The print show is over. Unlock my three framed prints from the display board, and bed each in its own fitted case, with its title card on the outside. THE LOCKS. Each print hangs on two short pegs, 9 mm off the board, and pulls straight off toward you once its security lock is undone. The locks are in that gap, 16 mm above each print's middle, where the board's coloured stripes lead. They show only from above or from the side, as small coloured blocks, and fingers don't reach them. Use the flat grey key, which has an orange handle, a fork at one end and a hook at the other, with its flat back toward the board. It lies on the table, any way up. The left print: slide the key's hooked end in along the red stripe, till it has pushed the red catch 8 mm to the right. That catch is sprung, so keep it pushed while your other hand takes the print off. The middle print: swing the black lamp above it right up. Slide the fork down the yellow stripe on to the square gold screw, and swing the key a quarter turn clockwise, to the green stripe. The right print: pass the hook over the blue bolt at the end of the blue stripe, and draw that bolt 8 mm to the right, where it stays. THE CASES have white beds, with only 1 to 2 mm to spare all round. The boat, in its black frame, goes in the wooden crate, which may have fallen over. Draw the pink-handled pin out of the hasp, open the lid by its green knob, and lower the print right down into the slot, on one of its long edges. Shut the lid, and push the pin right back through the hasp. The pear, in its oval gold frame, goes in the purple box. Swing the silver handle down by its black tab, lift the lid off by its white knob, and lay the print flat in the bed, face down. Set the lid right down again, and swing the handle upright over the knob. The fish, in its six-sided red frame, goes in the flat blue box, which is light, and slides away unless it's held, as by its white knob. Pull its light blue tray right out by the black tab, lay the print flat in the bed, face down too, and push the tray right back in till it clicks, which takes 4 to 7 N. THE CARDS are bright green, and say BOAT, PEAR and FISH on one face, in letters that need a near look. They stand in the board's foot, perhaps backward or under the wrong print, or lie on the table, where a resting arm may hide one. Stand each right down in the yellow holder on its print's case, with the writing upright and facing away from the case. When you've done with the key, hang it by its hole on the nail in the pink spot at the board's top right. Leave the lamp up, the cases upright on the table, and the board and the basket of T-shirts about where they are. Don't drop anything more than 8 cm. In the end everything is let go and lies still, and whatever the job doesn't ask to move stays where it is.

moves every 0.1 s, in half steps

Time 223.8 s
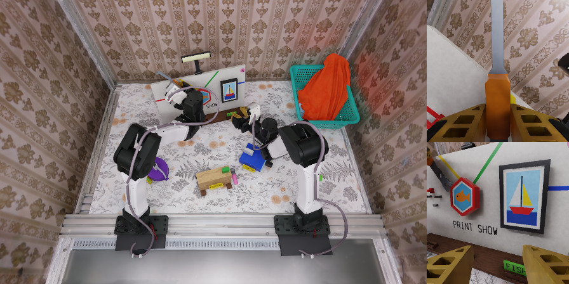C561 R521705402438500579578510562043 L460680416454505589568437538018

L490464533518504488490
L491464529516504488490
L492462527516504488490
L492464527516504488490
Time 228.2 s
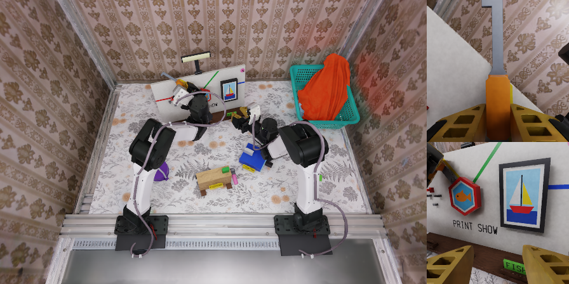C561 R521706402438500579578511562043 L464684420448495585565433536018

L512488508506500496490
L516492507506500496490
L519496506506500496490
L519496506506502496490
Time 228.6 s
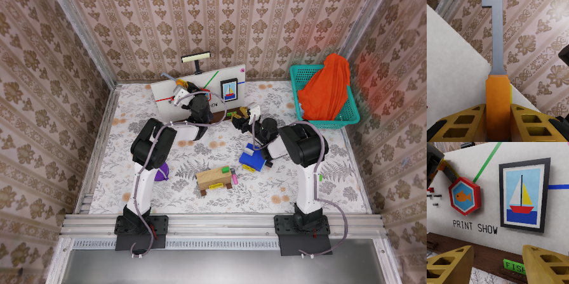C561 R521706402438500579578511562043 L464684420447494584564432536018

L517494505
L518494508
L518494508
L518494508
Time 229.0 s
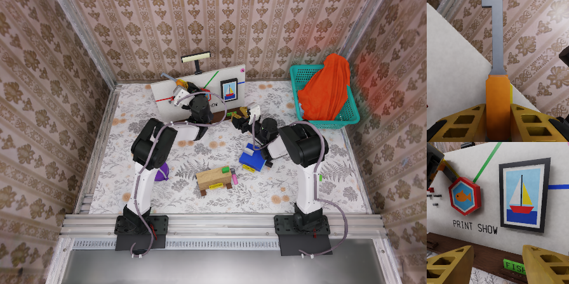C561 R521706402438500579578511562043 L464684420446494584563431536018

L518494508
L517496505
L514498504
L512500503
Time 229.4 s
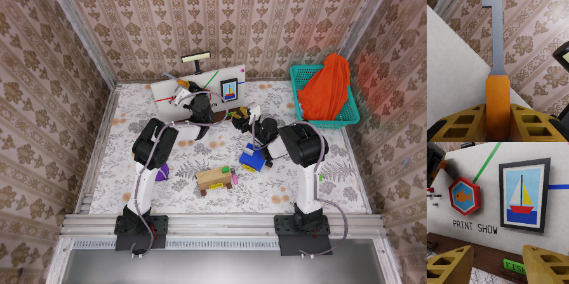C561 R521706402438500579578511562043 L466683421447493585563430534018

L505500502
L496500505
L492498503
L493498501
L493498501
L493498501
L493498501
L495500502
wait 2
L502502501
L504504500
L508508501
L508510501
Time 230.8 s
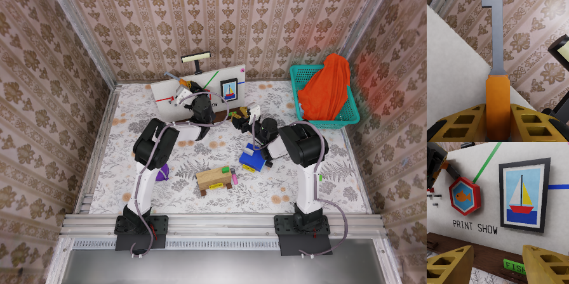C561 R521706402438500579578511562043 L467683421449493586564430533018

L510514502
L514516502
L517518501
L517516501
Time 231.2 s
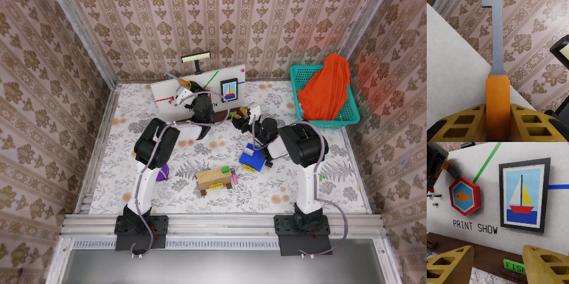C561 R521706402438500579578511562043 L467684421447493584563430534018

L518516499
L518516499
L518516499
L518516499
L518514499
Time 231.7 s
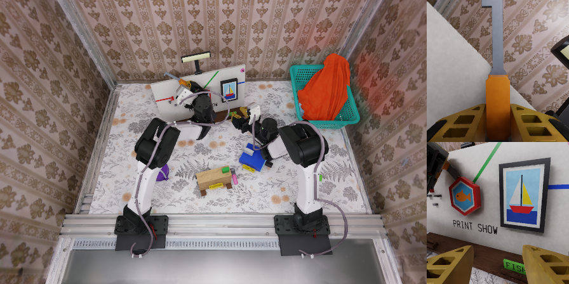C561 R521706402438500579578511562043 L467684421446493584562430534018

L518514499
L518514499497504503490
L518512499497506503490
L517512501496506505490
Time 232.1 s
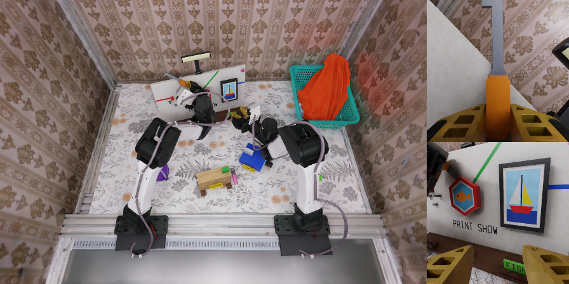C561 R521706402438500579578511562043 L467684421445493583561429534018

L517512501496506505490
L517512501496506505490
L517512501496506505490
L517512501496506505490
